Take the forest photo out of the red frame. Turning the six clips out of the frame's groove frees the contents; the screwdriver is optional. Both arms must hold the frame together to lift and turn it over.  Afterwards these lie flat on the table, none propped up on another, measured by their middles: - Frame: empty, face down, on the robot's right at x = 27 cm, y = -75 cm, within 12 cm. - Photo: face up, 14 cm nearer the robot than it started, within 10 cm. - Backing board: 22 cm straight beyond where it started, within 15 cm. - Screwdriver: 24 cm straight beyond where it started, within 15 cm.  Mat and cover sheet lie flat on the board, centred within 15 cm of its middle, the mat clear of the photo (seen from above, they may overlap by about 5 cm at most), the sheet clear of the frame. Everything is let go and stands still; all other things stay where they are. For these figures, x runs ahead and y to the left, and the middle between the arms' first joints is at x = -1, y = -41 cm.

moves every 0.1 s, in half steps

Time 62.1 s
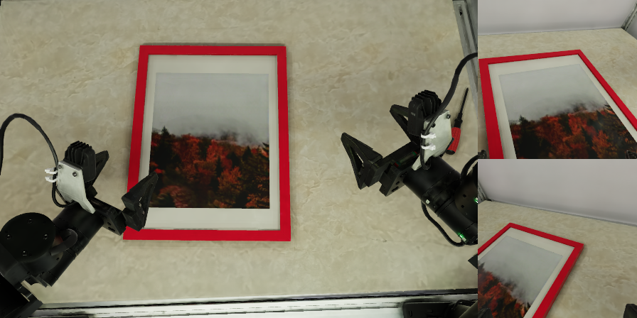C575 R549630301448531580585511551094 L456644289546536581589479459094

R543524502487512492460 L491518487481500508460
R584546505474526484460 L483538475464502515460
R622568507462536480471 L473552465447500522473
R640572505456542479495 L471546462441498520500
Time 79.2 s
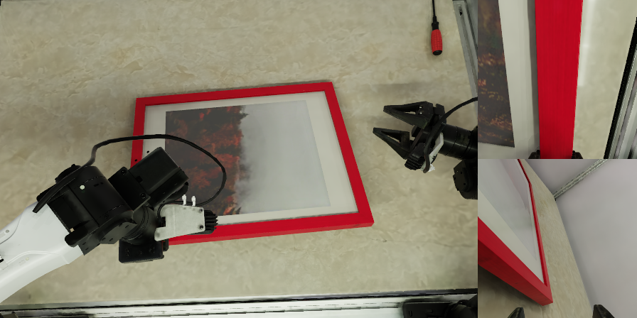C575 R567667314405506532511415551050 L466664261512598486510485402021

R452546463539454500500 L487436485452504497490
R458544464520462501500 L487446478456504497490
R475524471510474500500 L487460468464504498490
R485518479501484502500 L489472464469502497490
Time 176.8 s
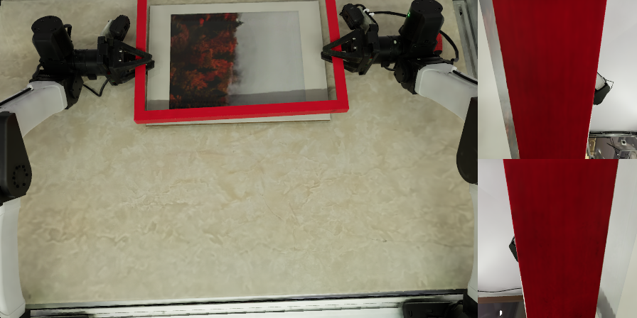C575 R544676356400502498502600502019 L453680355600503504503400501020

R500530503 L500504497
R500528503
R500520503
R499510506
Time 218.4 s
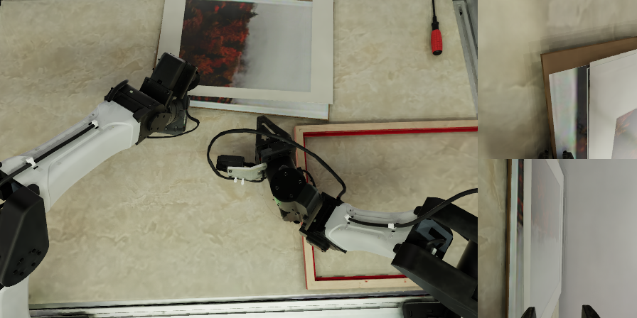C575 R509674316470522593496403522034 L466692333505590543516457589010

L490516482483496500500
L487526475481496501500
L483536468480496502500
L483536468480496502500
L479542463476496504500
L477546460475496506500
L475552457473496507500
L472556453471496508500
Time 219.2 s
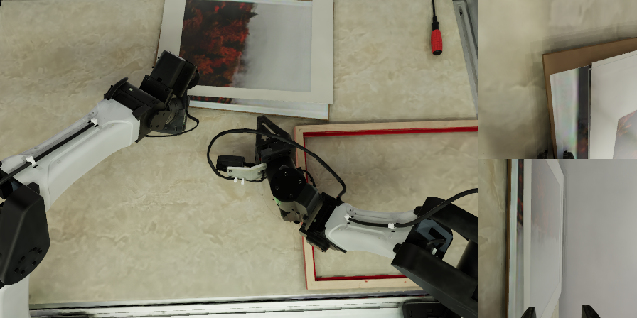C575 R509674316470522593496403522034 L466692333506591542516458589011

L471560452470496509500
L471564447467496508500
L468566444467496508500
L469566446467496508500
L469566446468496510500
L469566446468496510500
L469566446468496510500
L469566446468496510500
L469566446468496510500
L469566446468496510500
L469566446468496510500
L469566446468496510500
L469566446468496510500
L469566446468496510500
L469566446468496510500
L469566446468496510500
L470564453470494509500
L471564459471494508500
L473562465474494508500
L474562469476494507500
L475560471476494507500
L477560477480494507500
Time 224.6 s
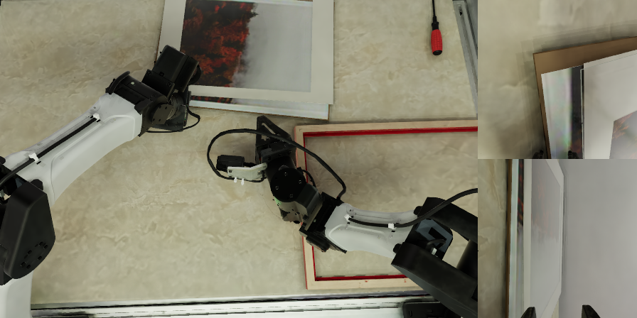C575 R510674316470522593496403522034 L466692334505592540516460590017

L499502516501496494500
L499502516501496494500
L499502516501496494500
L500502514501496494500
L500502514501496494500
L499502516501496494500
L496514508498496497500
L491524501494496499500
L489532498493494500500
L489532498493494500500
L485538493491494501500
L486542490490494502500
L484548487488494504500
L481552484487494502500
L479556480485494503500
L478560479483494504500
L478560479483494504500
L478560479483494504500
L478560479483494504500
L478560479483494504500
L478560479483494504495
L478560479483494504495
L478560479483494504494
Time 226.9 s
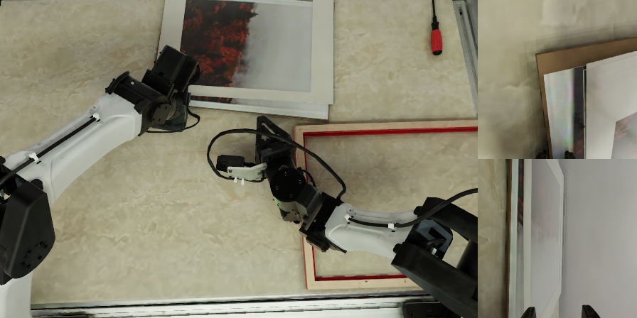C575 R510674316470522593496403522034 L466692334505592539516460590012

L479558480486494505495
L479558480486494505500
L478560479485494506500
L478558479483494504500
L478560479483494504500
L478558479483494504500
L478558479485494506500
L478558479485494506500
L478558479485494506500
L478558479483494504500
L480558478483494504500
L480558478483494504500
L478558479485494506500
L478558479485494506500
L478558479485494506500
L481554479483494504500
L483550483483494504500
L484544484483494504500
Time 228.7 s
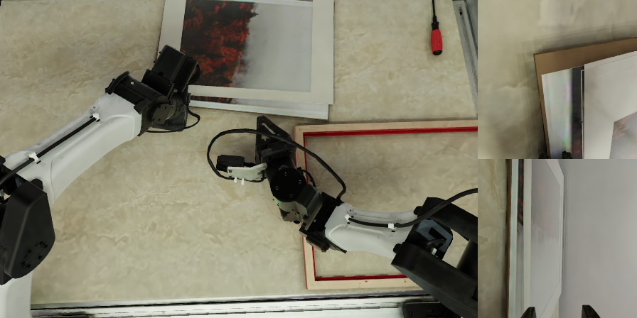C575 R510674316470522593496403522034 L466692334505592540515460590009

L487540485483494504500
L487540485485496503500
L487540485485496503500
L487540485485496503500
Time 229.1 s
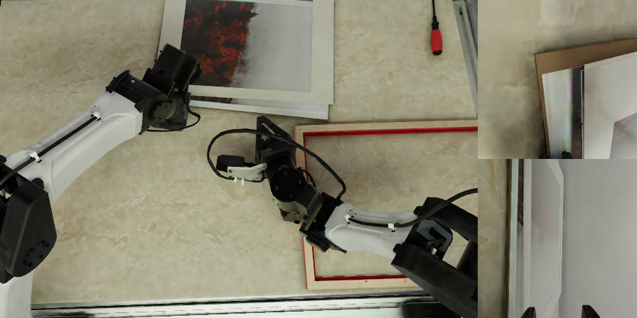C575 R510674316470522593496403522034 L466692334505592539515461591009

L487540485485496503500
L487540485487496502500
L487540485487496502500
L487540485487496502500
L487540485487496502500
L487540485487496502500
L485540486487496502500
L485540486487496502500
L485540486487496502500
L488538486484496501500
L489534488484496501500
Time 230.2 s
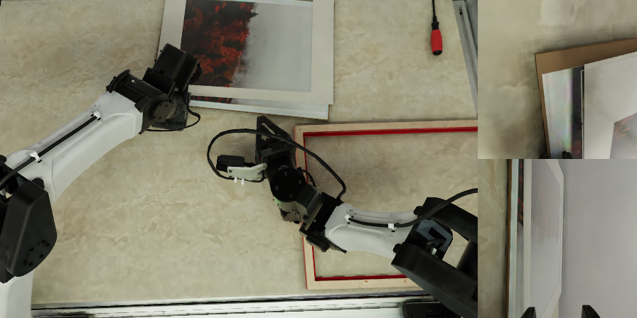C575 R510674316470522593496403522034 L466692334505592538515461591009

L491530487482496503500
L492528489481496501500
L492526489483496500500
L495524489483496500500
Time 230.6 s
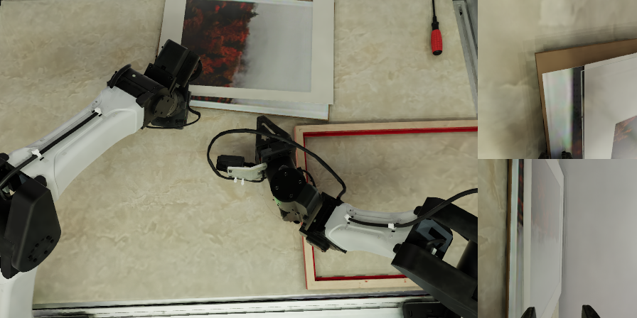C575 R510674316470522593496403522034 L466692334504593535516464592009

L495524489486496500500
L493524490487496499500
L493524490489496498500
L493524490490496500500
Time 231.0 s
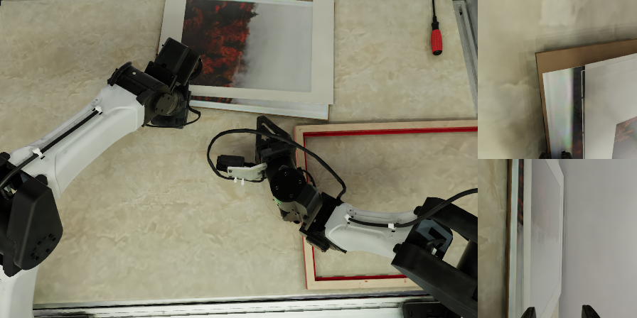C575 R510674316470522593496403522034 L466692334504594534516466593008

L493524490490496500500
L493524490490496500500
L493524490490496500500
L493524490490496500500
L493524490490496500500
L493524490490496500500
L493524490490496500500
L493524490490496500500
L493524490494496499500
L493524490499496498500
L493524490503496498500
L494524492508496497500
L496524491509496499500
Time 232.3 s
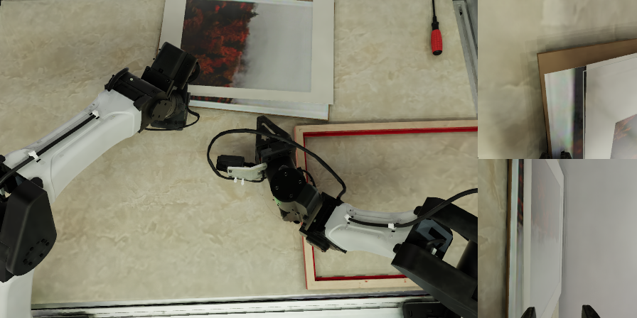C575 R510674316470522593496403522034 L466692334506592538515461591007

L494524492510496500500
L491524494511496502500
L491524494511494502500
L490524492507494503500
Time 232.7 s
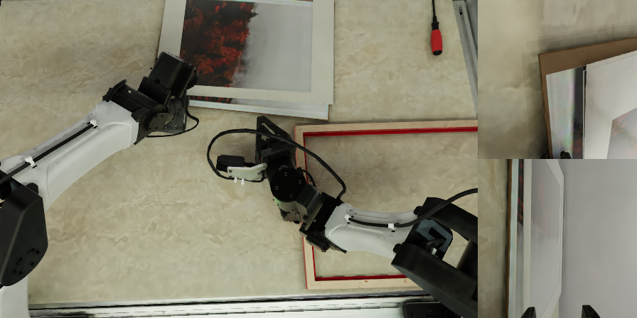C575 R510674316470522593496403522034 L466692334507589545514454588007

L490524492
L490524492
L490524492495496503500
L491524491494496502500
L491524491494496502500
L491524491494496502500
L493524490494496502500
L493524490494496502500
L493524490494496502500
L493524490494496502500
L493524490494496502500
L493524490494496502500
L493524490494496502500
L493524490494496502500
L493524490494496502500
L493524490494496502500
L493524490494496502500
L493524490494496502500
L491524491494496502500
L493524490494496502500
L493524490494496502500
L494524492494496502500
L491526487497496502500
L489528481
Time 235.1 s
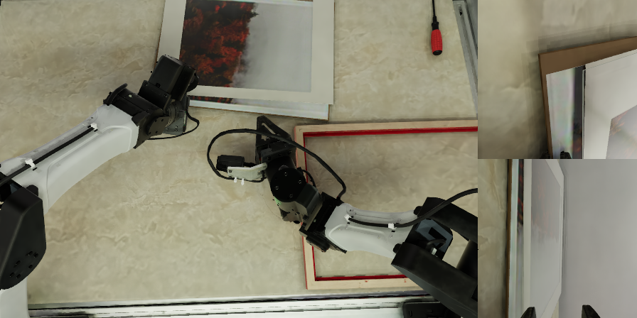C575 R510674316470522593496403522034 L466692334507588547514452587007

L487530475500498503500
L483532473
L482532474495496506500
L483530475490496507500
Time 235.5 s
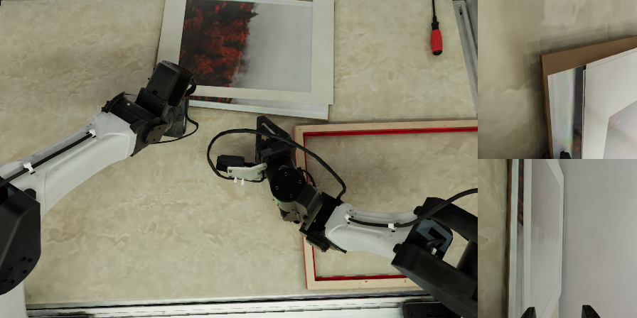C575 R510674316470522593496403522034 L466692334508585551513448584007

L482532474489498508495
L482532474489498508495
L482532474489498508495
L483532475489498508504
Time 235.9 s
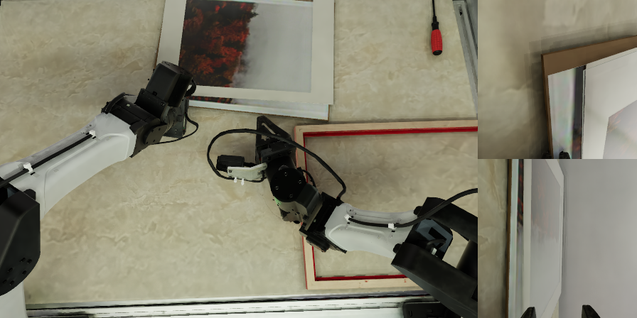C575 R510674316470522593496403522034 L466692334509585552513447584006

L483532475489498508500
L483532475487498509500
L483532475487498509500
L483530475487498509500
L483530475487498509500
L483530475487498509500
L483530475487498509500
L483532475487498509500
L483532475487498509500
L483530475487498509500
L483532475487498509500
L485528479495498506500
L489526484502498503500
L492522489508498501500
L495520493512498499500
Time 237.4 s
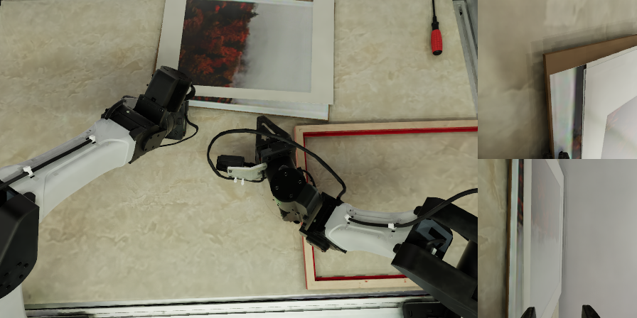C575 R510674316470522593496403522034 L466692334509582556512443581005

L495518496514498500500
L495516496518498497500
L496516498520500498500
L497514500520500498500
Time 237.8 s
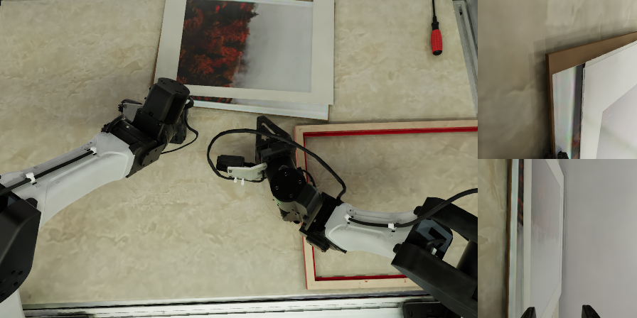C575 R510674316470522593496403522034 L466692334510575565510434575004

L499514498514500500500
L499514498506500501504
L498514497
L497514495
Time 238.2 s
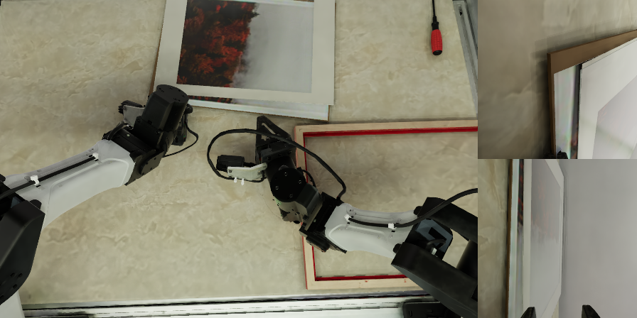C575 R510674316470522593496403522034 L466692334511572569510430571003

L497514495
L497514495
L497514495
L497514495
L497516495497500502514
L498514494497500502513
L499514496498500501510
L496518491494500502500
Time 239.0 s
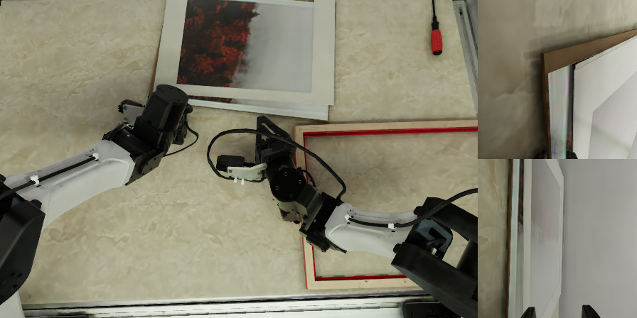C575 R510674316470522593496403522034 L466691335510571570510429570015

L496520491494502502500
L496520491494502502500
L498510487494502502500
L499498484
L499488481496500501500
L497478478
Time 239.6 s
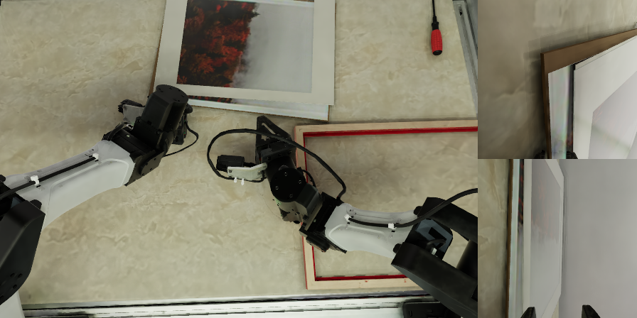C575 R510674316470522593496403522034 L466691334510571570510429570015

L480476489492502503500
L465472502487502506500
L452470519487504509500
L443468530485504510500
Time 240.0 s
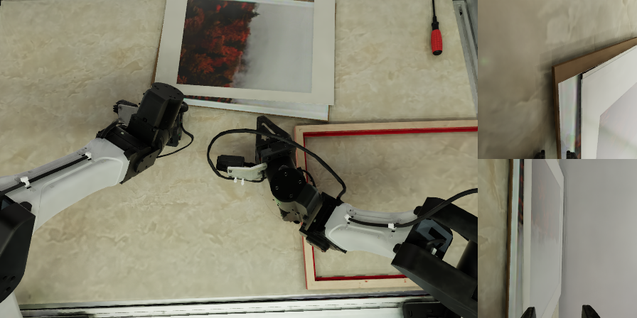C575 R510674316470522593496403522034 L462691333509575565514434574015

L453468528489502508500
L457468530492502506500
L470468531495504506500
L472468534496504505500
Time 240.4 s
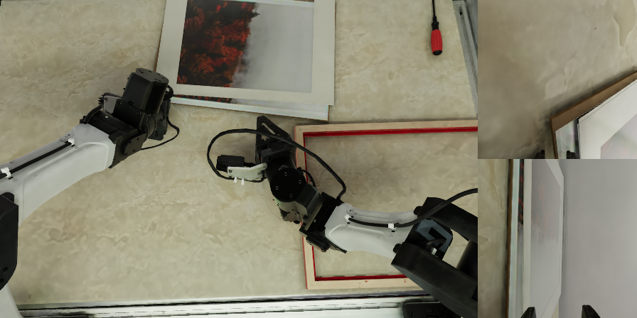C575 R510674316470522593496403522034 L455691335505581559519442579015

L480466534
L484472533503502500500
L490472534
L489474537506500498500
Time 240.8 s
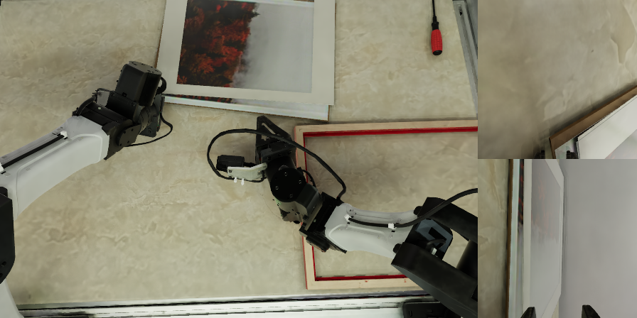C575 R510674316470522593496403522034 L452691336503583556522445581015

L486476539504500499500
L486478539
L486480536503500498500
L488480532
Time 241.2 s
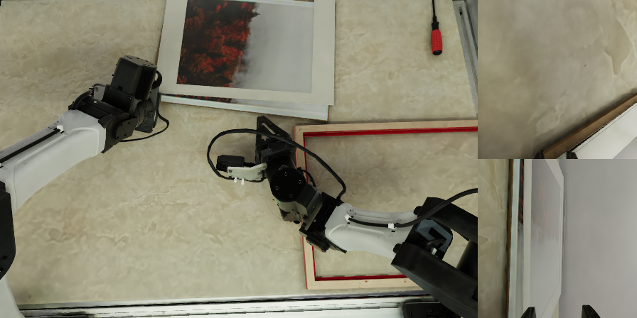C575 R510674316470522593496403522034 L450691338503584554523446581015

L492480530
L493480529506498498500
L494480526506496498500
L494480526508496497500
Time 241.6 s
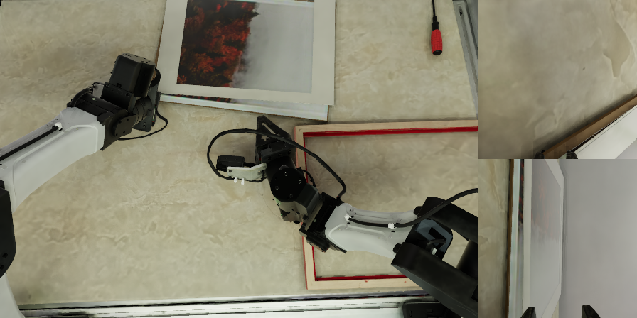C575 R510674316470522593496403522034 L450691338503584553524447582015

L494480526508496497500
L496480525508496497500
L497480524508496497500
L499482520508498497500
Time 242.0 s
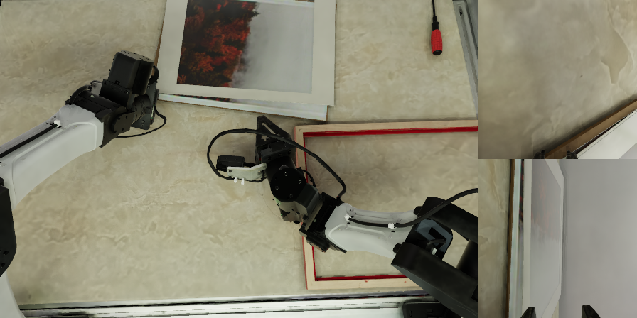C575 R510674316470522593496403522034 L449691339502585553523448582015

L501482516508498497500
L505482514506498498500
L506482513506500498500
L505482511506500498500
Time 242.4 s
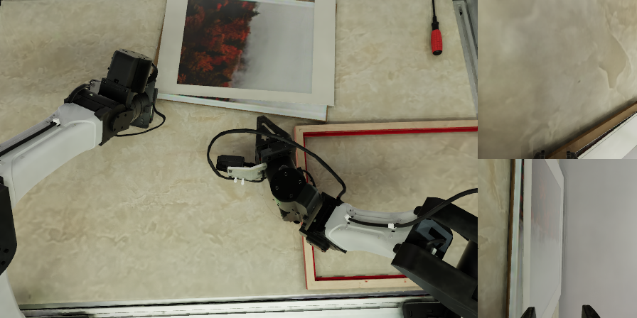C575 R510674316470522593496403522034 L448691340502585553522448582015

L507484510506500498500
L506484508506500498500
L506484508506500498500
L506484508506500498500
L506484508506500498500
L506484508506500498500
L506486508506500498500
L506486508
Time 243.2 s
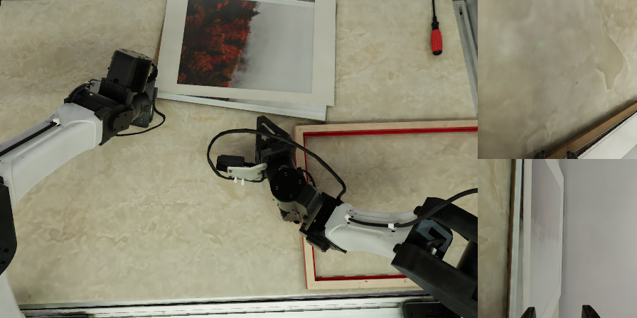C575 R510674316470522593496403522034 L448691340502584554522447582015

L506488505
L505488504
L504490502
L503492500
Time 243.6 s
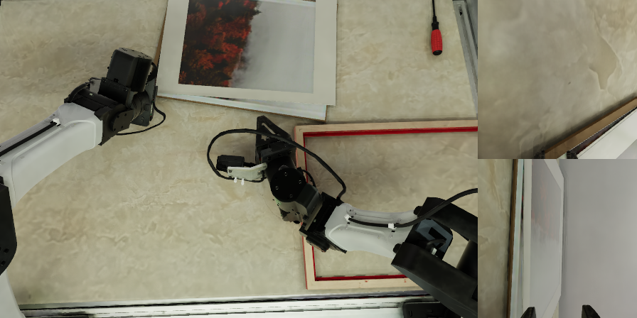C575 R510674316470522593496403522034 L448691341502583555522446581015

L502494499
L500496497
L499496496
L499498496
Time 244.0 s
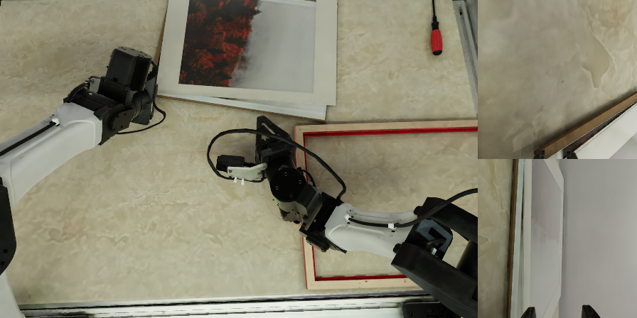C575 R510674316470522593496403522034 L449689342502583556522444580015

L499500496
L498504494
L498508494
L498508494
L498496494
L498484494
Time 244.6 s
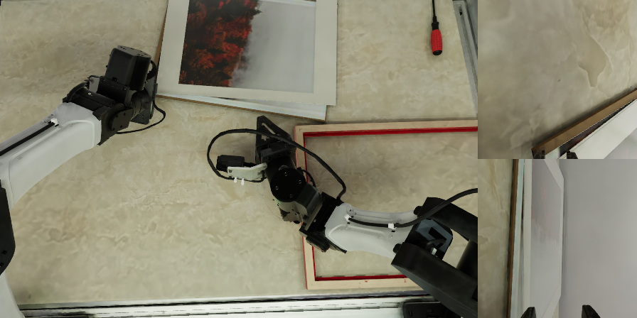C575 R510674316470522593496403522034 L449689342502583556522444580015

L498484494
L500486497
L505494514
L507504527
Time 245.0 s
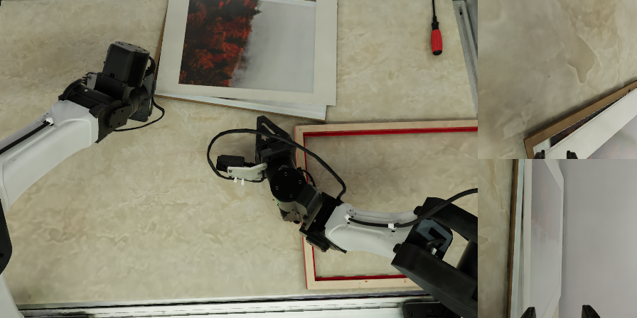C575 R510674316470522593496403522034 L449684343503582558521443579015

L506508525
L506534523492500503500
L500562510485500506500
L498570511483500507500
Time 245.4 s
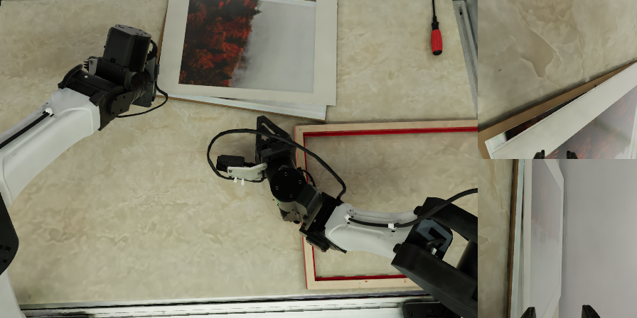C575 R510674316470522593496403522034 L452681349504579561520440577015

L496564508485500506500
L493554500486500505500
L491548494488502504500
L490554492488500504500
